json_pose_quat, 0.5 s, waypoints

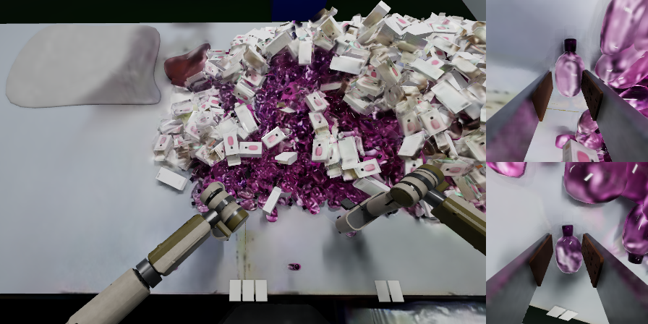R 607 -197 30, 0 0 -100, 51 -86 0, 36. L 609 210 30, 0 0 -100, 99 15 0, 36. Camera 471 139 773, 43 1 -90, 0 -100 -1
{"right": {"position": [0.607, -0.197, 0.030], "rotation": [0.001, 0.964, 0.267, 0.001], "gripper": 0.036}, "left": {"position": [0.609, 0.210, 0.030], "rotation": [0.001, 0.651, 0.759, 0.002], "gripper": 0.036}}

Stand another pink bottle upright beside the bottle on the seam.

{"right": {"position": [0.597, -0.207, 0.030], "rotation": [0.001, 0.959, 0.283, 0.002], "gripper": 0.048}, "left": {"position": [0.612, 0.212, 0.031], "rotation": [0.001, 0.652, 0.758, 0.002], "gripper": 0.048}}
